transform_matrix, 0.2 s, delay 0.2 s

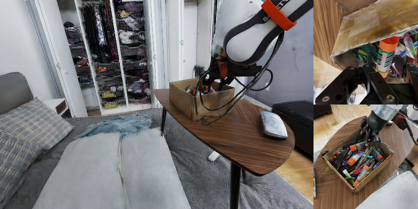R 578 42 100, 40 -18 -90, 38 93 -2, 42. Camera 47 463 315, 88 -26 -40, -31 -95 -4
matrix: -0.834 0.379 0.401 0.578 0.331 0.925 -0.185 0.042 -0.441 -0.021 -0.897 0.100; gripper: 0.042

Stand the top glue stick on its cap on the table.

matrix: -0.827 0.370 0.424 0.588 0.331 0.929 -0.166 0.044 -0.455 0.003 -0.890 0.088
